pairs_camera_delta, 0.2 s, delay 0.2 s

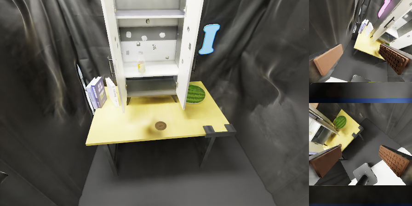R 511 81 358, 3 28 96, 78 60 -20, 75. L -525 41 421, -1 1 100, 88 -48 1, 75. Base. Camera 953, 0 -77 -64

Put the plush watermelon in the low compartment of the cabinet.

R: position x=+0 y=+21 z=+17 rotation rx=+0.1 ry=-0.1 rz=-0.1 | L: position x=+0 y=+20 z=+17 rotation rx=+0.2 ry=+0.0 rz=+0.0
